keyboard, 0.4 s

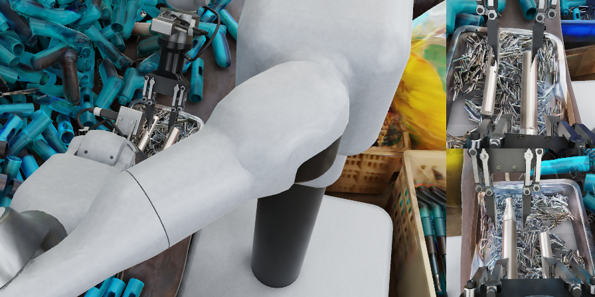R -132 920 682, -21 79 -58, -95 -1 33, 39. L -134 944 613, 18 83 53, 95 1 -33, 37. Camera 992, 0 82 57, 100 0 0

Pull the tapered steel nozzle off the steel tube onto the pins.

R> d10 f9 s16 L> a4 f3 s10
